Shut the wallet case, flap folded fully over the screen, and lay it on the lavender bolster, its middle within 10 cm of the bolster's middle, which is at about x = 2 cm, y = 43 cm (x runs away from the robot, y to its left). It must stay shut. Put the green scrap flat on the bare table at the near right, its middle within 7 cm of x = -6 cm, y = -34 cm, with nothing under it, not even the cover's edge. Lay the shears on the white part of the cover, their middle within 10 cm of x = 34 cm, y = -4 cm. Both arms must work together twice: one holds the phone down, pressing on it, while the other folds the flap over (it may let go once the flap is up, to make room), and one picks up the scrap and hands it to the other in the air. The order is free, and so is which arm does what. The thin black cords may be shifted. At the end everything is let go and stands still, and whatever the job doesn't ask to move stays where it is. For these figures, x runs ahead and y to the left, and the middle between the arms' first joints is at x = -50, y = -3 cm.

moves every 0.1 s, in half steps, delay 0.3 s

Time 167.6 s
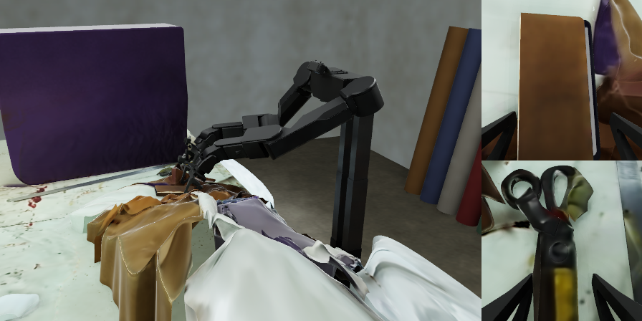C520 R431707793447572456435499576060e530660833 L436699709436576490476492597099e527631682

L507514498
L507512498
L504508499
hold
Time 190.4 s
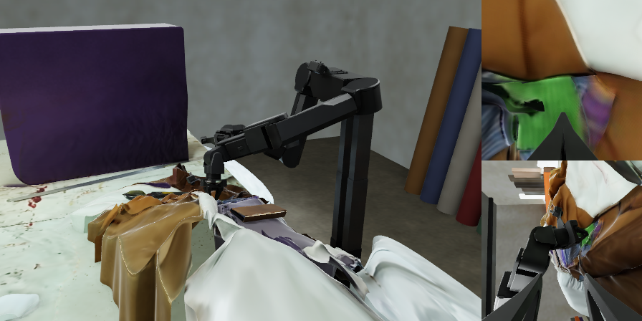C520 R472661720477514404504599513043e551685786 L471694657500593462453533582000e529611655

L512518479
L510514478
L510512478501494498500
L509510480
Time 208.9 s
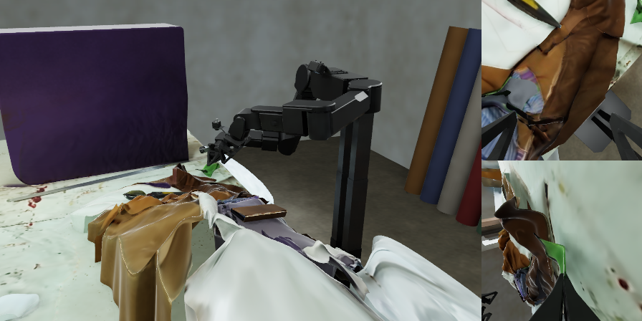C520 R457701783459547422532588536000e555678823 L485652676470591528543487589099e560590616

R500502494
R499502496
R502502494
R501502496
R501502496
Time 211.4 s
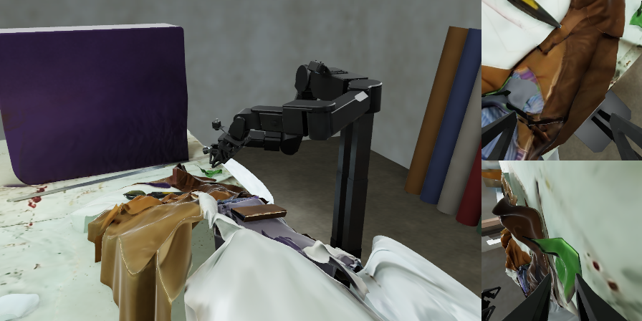C520 R462701789459546421535588533027e559677827 L485652676470591528543487589099e560590616

R511448528509498503505
R510462514506498502500
R507482509
R504490512
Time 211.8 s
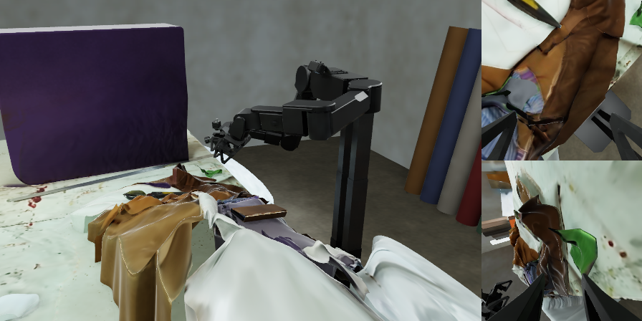C520 R463688794458545421533589533039e560674832 L485652676470591528543487589099e560590616

R506496513
R504496512
R506496513
R503496510
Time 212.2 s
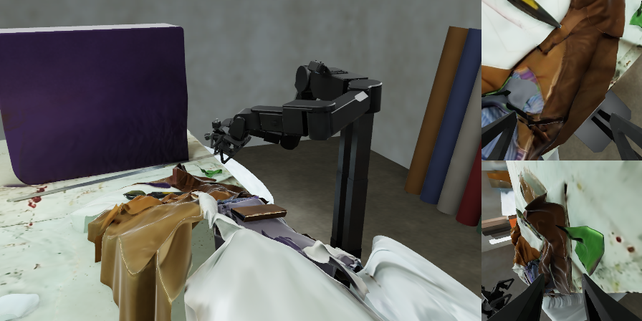C520 R463686793458545421533589533039e560673834 L485652676470591528543487589099e560590616

R502498505
hold
hold
hold
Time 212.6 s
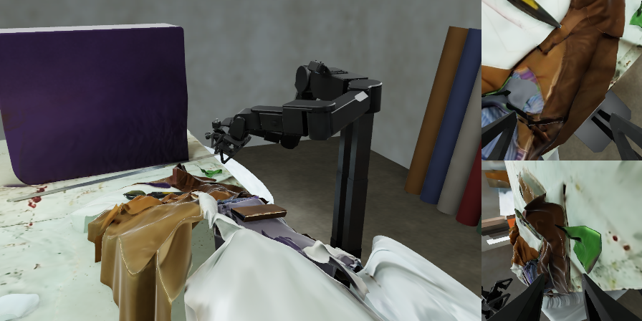C520 R464686794459546422532588535039e560672835 L485652676470591528543487589099e560590616

hold
hold
hold
hold
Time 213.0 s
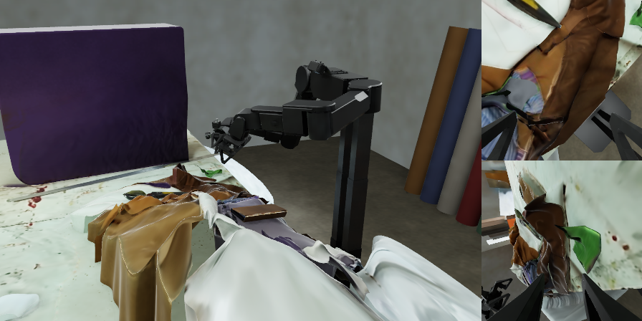C520 R464685795458546422532588535039e560672835 L485652676470591528543487589099e560590616

hold
hold
hold
hold
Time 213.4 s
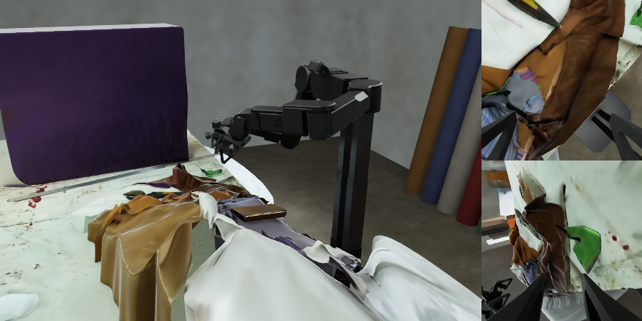C520 R464685795459546422532588535039e560672835 L485652676470591528543487589099e560590616

hold
hold
hold
hold
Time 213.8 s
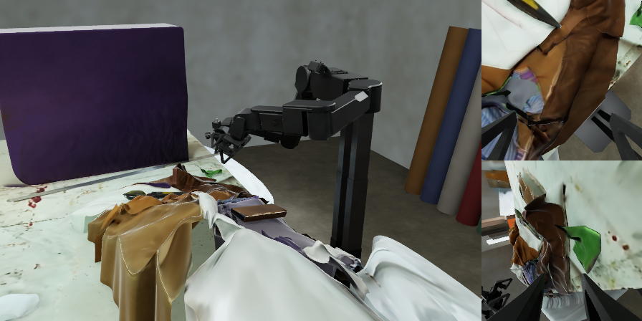C520 R464685795459546422532588535039e560672835 L485652676470591528543487589099e560590616

done
